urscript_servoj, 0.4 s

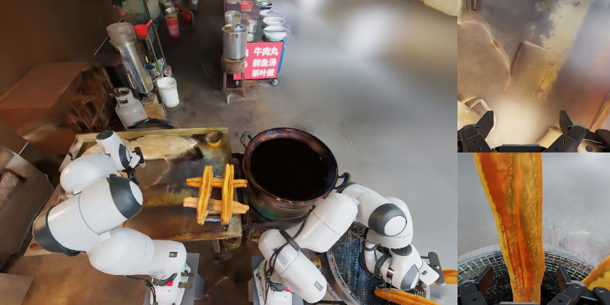R joints -46 52 -46 -123 -23 204 64, 17 -944 74, -18 -66 -73, -96 28 -2, 89. L joints 1 -6 31 -138 5 133 86, 406 504 232, 0 1 -100, -85 -53 0, 90. Camera -120 -38 1156, 62 2 -78, 4 -100 0
servoj([-0.8059, 0.9025, -0.8006, -2.1479, -0.4018, 3.5642, 1.1170]) # right
rq_move(2) # right
servoj([0.0119, -0.1020, 0.5365, -2.4071, 0.0919, 2.3201, 1.4986]) # left
rq_move(0) # left

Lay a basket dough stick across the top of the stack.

servoj([-0.8544, 0.9662, -0.7681, -2.0759, -0.3914, 3.5742, 1.1265]) # right
rq_move(1) # right
